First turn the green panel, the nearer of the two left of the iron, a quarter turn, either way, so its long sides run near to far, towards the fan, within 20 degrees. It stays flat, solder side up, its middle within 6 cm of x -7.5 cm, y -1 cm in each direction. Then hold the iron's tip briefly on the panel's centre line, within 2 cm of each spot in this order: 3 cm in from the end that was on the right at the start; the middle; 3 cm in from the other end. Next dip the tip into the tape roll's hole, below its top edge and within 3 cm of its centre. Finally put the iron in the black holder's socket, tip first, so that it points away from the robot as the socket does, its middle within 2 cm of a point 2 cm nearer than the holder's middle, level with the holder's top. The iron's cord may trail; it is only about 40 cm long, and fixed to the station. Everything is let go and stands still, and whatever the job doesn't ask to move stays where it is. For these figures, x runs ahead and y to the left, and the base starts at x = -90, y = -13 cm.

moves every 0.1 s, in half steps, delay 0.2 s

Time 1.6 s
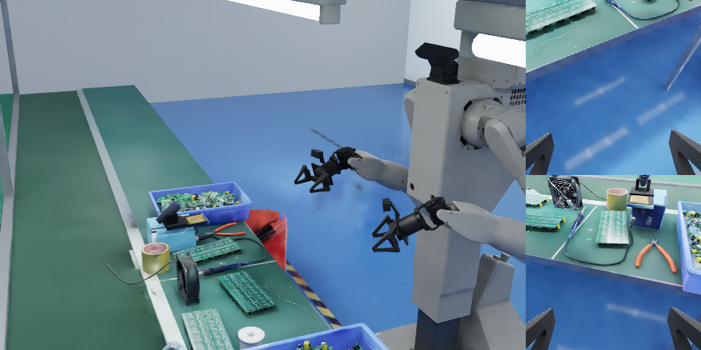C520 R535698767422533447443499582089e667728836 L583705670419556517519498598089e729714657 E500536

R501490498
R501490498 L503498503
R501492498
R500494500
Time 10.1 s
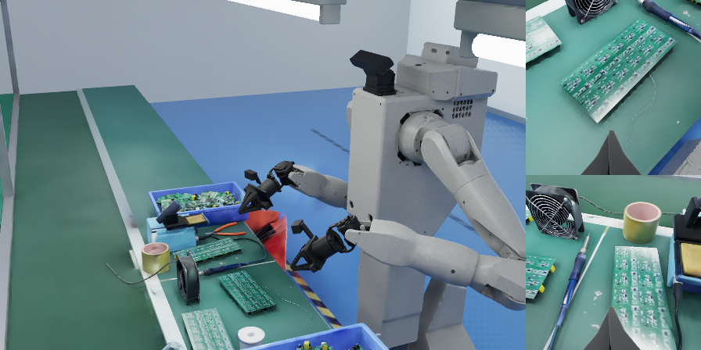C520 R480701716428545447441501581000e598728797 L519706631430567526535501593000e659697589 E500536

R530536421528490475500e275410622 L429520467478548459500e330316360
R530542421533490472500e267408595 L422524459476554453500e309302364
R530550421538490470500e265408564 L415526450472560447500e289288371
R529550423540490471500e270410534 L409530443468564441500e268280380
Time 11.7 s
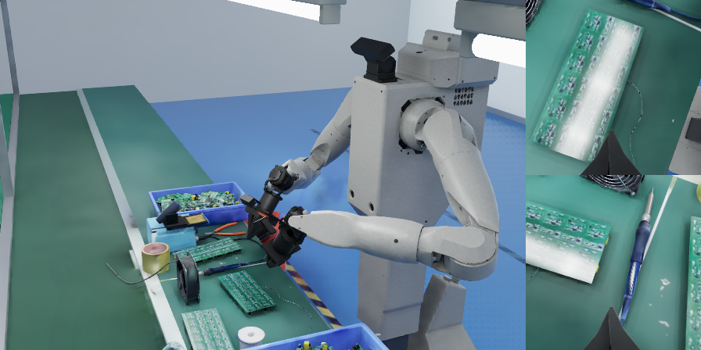C520 R489712687452576457431497572000e545702809 L503709639465583543571493570000e621666570 E500536

R490474487505504498500 L431548388459548453500e316326496
R502496468507496492500 L425556387458552450500e299334515
R518510466512496487500 L435554395461546454500e320350521
R504494463507498492500 L426552401461552454500e308362542
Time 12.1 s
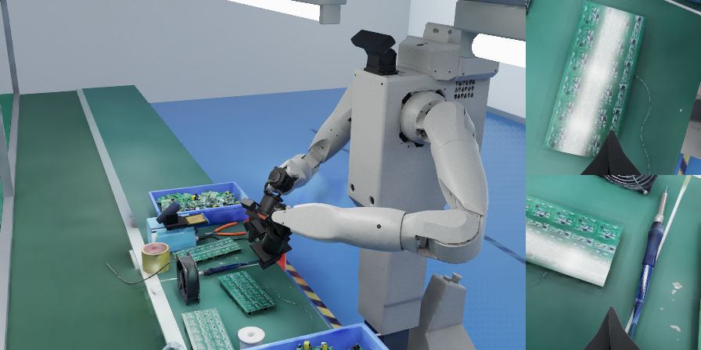C520 R491714682457580459429497570000e543698805 L499710637477588542577490563000e609654570 E500536

R495480476508502497500 L431544409464544461500e335386545
R506494466510500491500 L428542418466544462500e332404563
R512502455512498487500 L426532439470544464500e335426581
R511516457512498487500 L429524462477542467500e348450595
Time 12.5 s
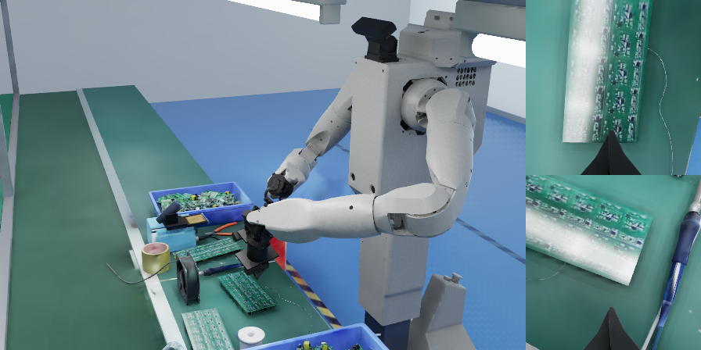C520 R493717676463585463427498568000e541690800 L494714631495593536584484552000e596641572 E500536

R503512462508500490500 L434526477479542467500e360478604
R499500480e475468481 L453526489487532475500e399500582
R499510491e468474498 L463534496489524480500e422518574
R494520498 L477538503493518486500e447526560
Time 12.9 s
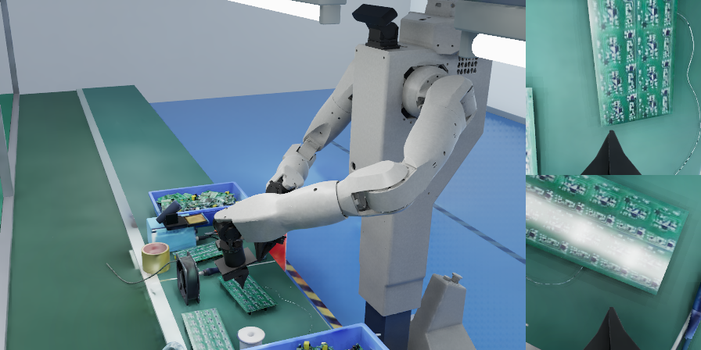C520 R497722669471590468426500567000e538683791 L484717623518596522590475535000e574631583 E500536

R488518504 L489528511497510490500
R488510504e464470509 L500522506500504494500
R495506502e452462511 L498516499
R485498505 L499514497
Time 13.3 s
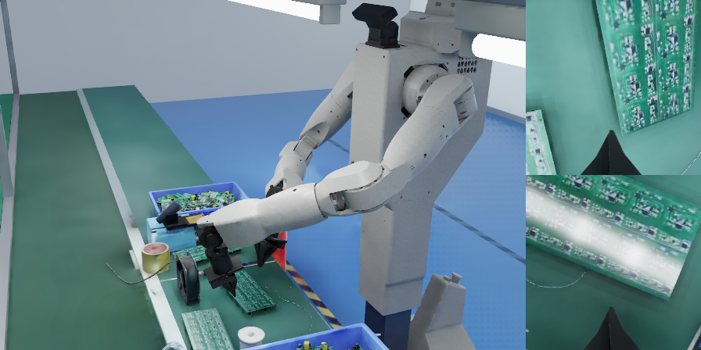C520 R498726667472591469425500567000e535680790 L480724623529595515591468526000e564635594 E500536

R474490505 L501514498e504518510
R488498502e464468503 L502514501e504520510
Re455462503 L506516507
R490496504 L507516505
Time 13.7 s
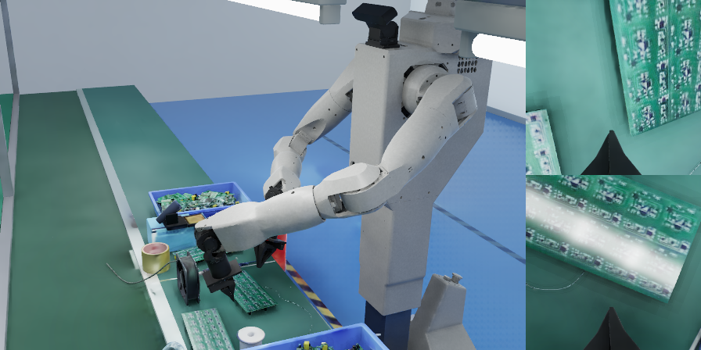C520 R497727668472591468426500567000e529675792 L479727622529595514591469527000e563637595 E500536

R471482501 L503508503
R485490500e485486500
Re489488500
R497500503
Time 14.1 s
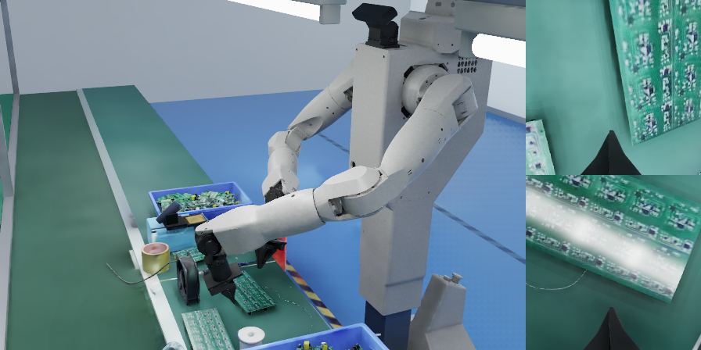C520 R497726667472591468425500567000e524672792 L479729623529595514591468526000e563639597 E500536

R495496502
R497494501
hold
R501496498
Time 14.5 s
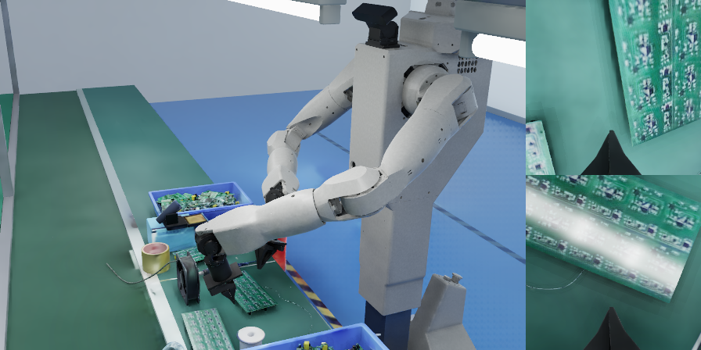C520 R497727668472591469426500567000e523671792 L479729623529595514591468526000e563639597 E500536

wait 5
R500500500 L502502501
R498504499 L502504501
R498512499e476476496 L504514502
R497520497502498501500e470472494 L506522502
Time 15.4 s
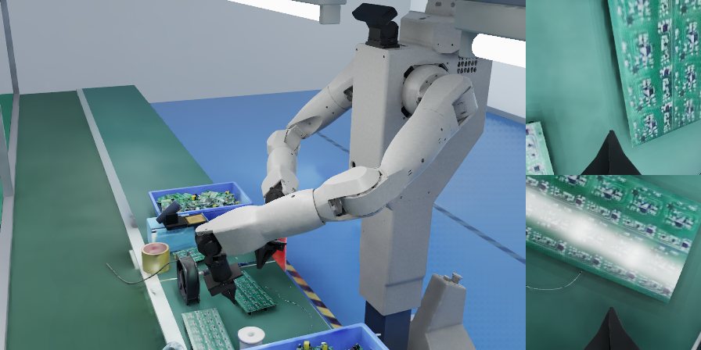C520 R497727668472591469426500567000e522670792 L480729623529594514591468526000e563640597 E500536

R487518499 L507528503
R479518498 L508530506
R491520496 L507526503
R499520497e485486494 L505518504
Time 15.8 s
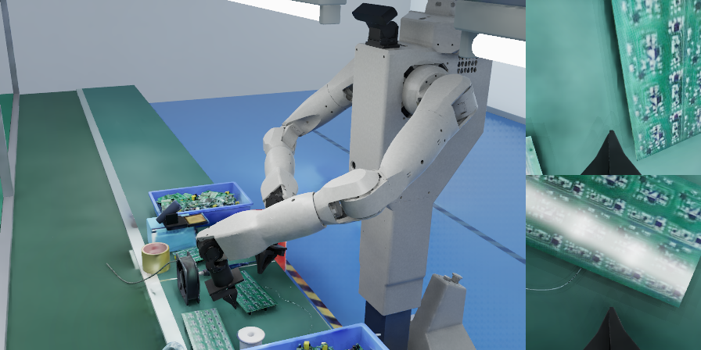C520 R496732668472591469425499566000e519667792 L481734623529595514591468526000e564642598 E500536

R497510497e479480494 L507510503
R488498493 L509504504e512512498
R475490492497498501500 L514502502500496500500e518512492
R480496496 L524504504501492498500
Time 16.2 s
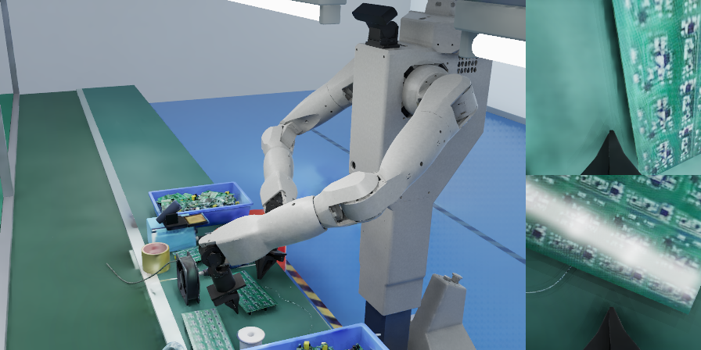C520 R496736669472591470425498566000e517666791 L481737624529595514591468526000e564644599 E500536

R480498501500494500500 L531502498501488498500
R477498504502492501500e472468499 L534502497503486497500
R474498506502490501500e467462502 L535502493508486497500
R465490505499490502500 L535502495510488497500
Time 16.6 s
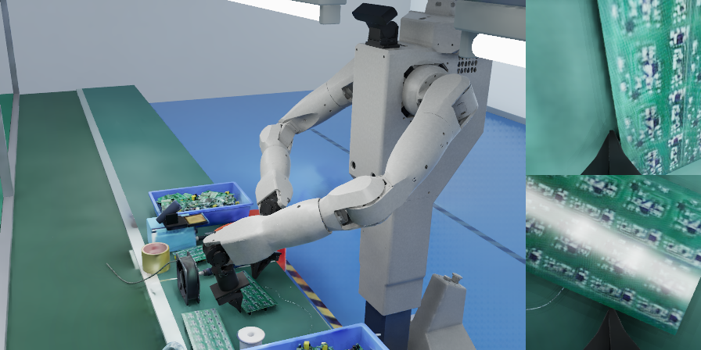C520 R493736667473591468423500564000e515664791 L484738625528595516590468530000e568645597 E500536

R460490508500492504500 L536502495512492498500
R466496510502490505500 L538502498514496497500
R470498505502488501500e474464500 L539502501515496500500
R470496505500490500500e471460497 L538502502515496500500
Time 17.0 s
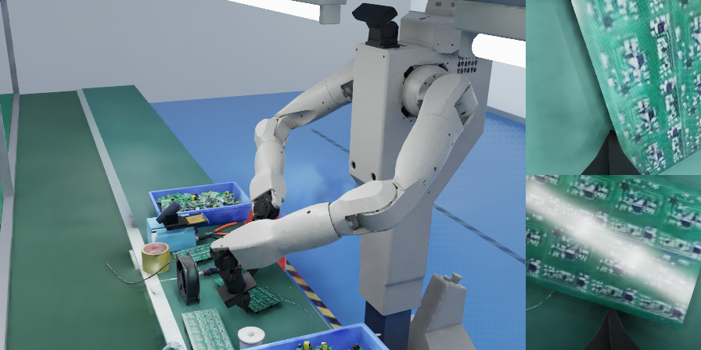C520 R489735667476591466418500558000e510658791 L489737625526593525588466534000e574647593 E500536

R461488501500490504500 L538502502514496502500
R460490499500490504500 L539502505512496503500
R467494497501490503500 L537502509511496505500
R471496497499490502500 L537502509513496505500
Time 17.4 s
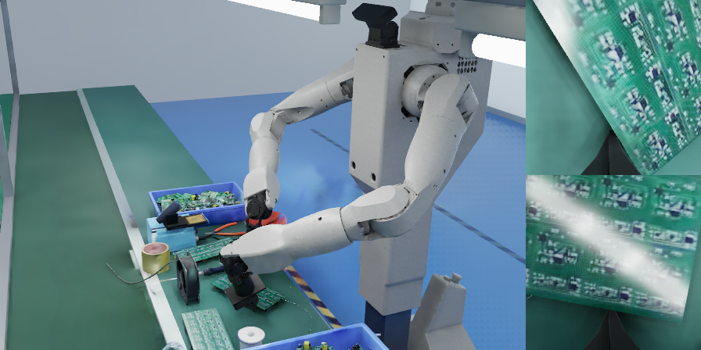C520 R485736668479591464414500551000e506653790 L494737626523591535588465533000e581648589 E500536

R471496497499490502500 L538500513512496507500
R471496497501490503500 L539500516510496508500
R473494493501490503500 L538500518510498508500
R473494491501488503500 L534500516509496510500
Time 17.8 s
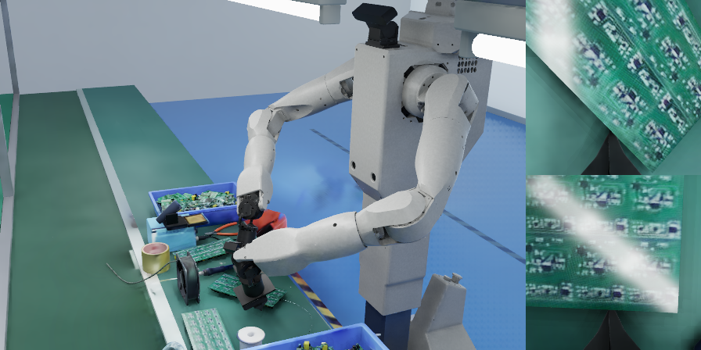C520 R480736668482591463410500544000e504650790 L499737628516589542589468533000e589650585 E500536

R474494489499488502500 L532500517506496511500
R476494486499488502500 L533500520506496511500
R476494484502490501500 L532500522504496510500
R477494482502490501500 L531500524504496510500
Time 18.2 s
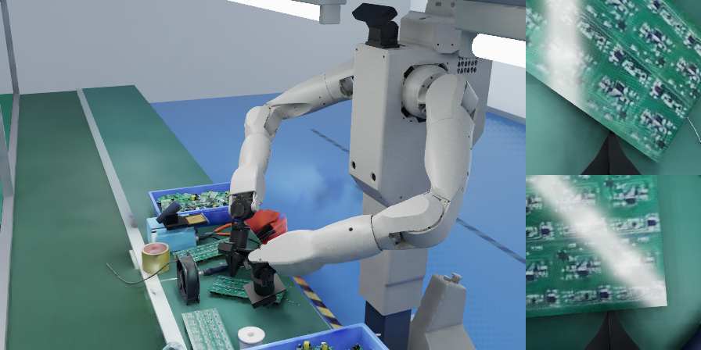C520 R475736668485591462407500537000e501647788 L503737631507589546591475534000e598651582 E500536

R480492481499488502500 L531500525503496510500
R480492481499488502500e496498483 L528500527500496511500
R480494479499490502500e500504483 L527498530498496510500
R483498478499490502500 L527498530498498510500
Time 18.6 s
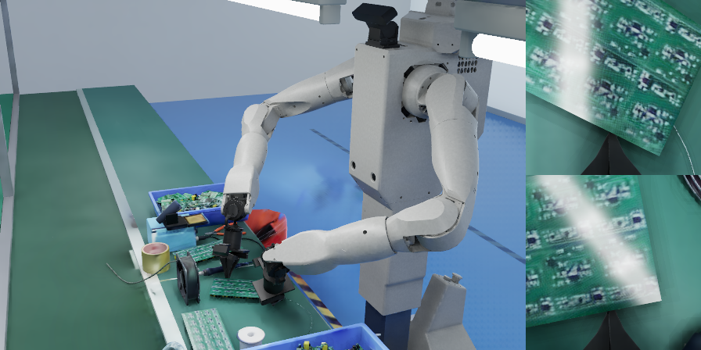C520 R471736665488591461404500529000e499645784 L507737634497588547591484537000e607652579 E500536

R493502480500492500500 L523500529495498511500
R493500480501494498500 L521500528495496511500
R490494477 L517498526494496510500
R484490476e503508482 L518500529494498509500
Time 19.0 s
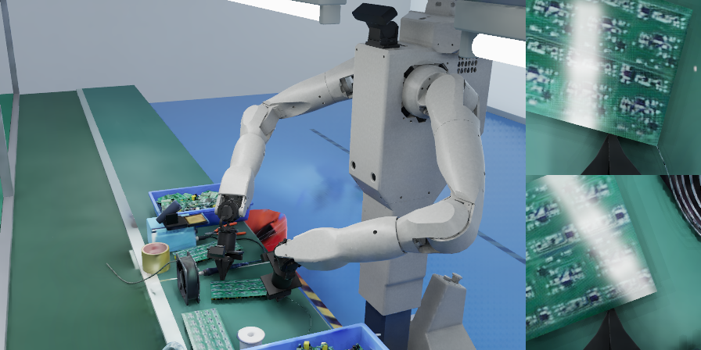C520 R468737663490591461403500524000e499645781 L510737640488589544591493540000e612653579 E500536

R490482483e504506491 L518496520495500507500
R492478493 L516494509496500505500
R498476510500500500500 L511490489
R496464516497502501500 L503484471499500502500
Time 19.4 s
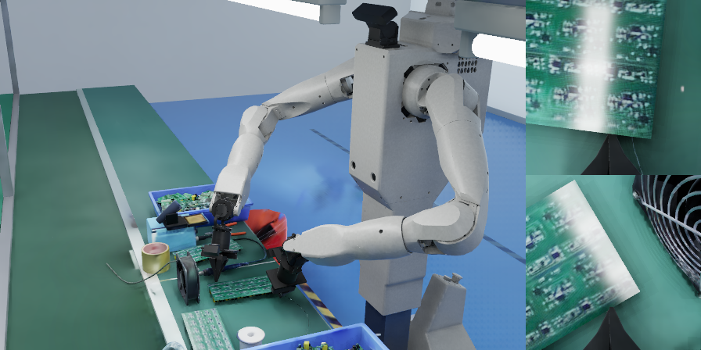C520 R464733658489591460403499523000e498645778 L512736645481589541591500541000e616654579 E500536

R497462523494512504500 L491472459503500503500
R490464530493520508500 L485466453507500503500
R502478533488526508500 L470454447509498506500
R520502536487528505500 L464454440507498505500e504484491
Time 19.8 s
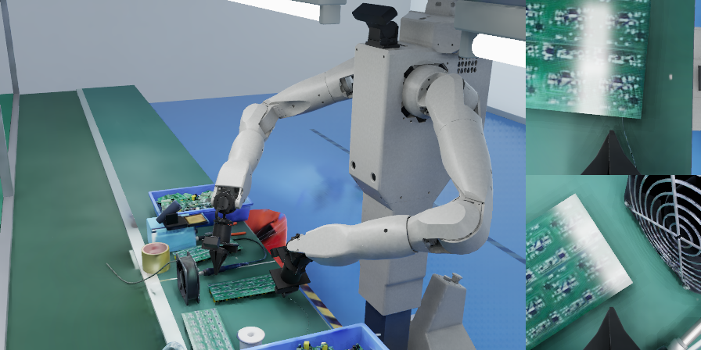C520 R463726660484589457404497528000e499644783 L514735642481588543592500540000e618652577 E500536

R528512537487530505500e533528550 L467454443509500504500e501486492
R525506534486532507500e533524546 L469458449509500504500
R518494529485532509500 L474460448509500504500
R514488525484530508500 L471460449507500503500
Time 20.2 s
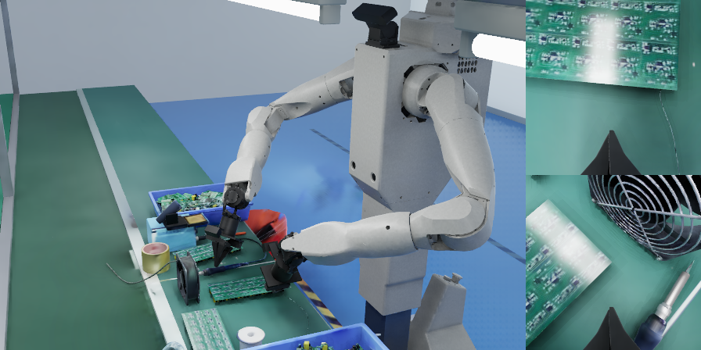C520 R464724666469583454413494549000e504649793 L506725632478584549592501540000e618649575 E500536

R514498519490518504500 L478470463
R515504521491518505500 L477468467505500504500
R511496522491522507500 L483472472505500504500
R513496516490520504500 L487476473504500502500
